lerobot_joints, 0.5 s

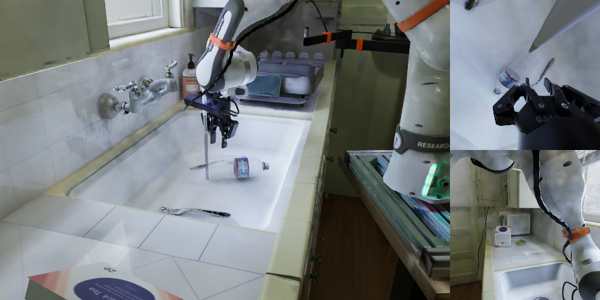R joints -19 39 -18 -117 23 157 75, 461 -380 -62, 2 -7 -100, 77 -63 6, 45. Camera 454 791 409, -1 -92 -39, -100 1 0
{"j1.pos": -19.0, "j2.pos": 38.9, "j3.pos": -18.0, "j4.pos": -117.0, "j5.pos": 23.1, "j6.pos": 157.3, "j7.pos": 75.3, "grip.pos": 51}

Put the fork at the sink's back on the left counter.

{"j1.pos": -21.9, "j2.pos": 49.1, "j3.pos": -19.7, "j4.pos": -105.1, "j5.pos": 29.6, "j6.pos": 150.8, "j7.pos": 90.2, "grip.pos": 51}
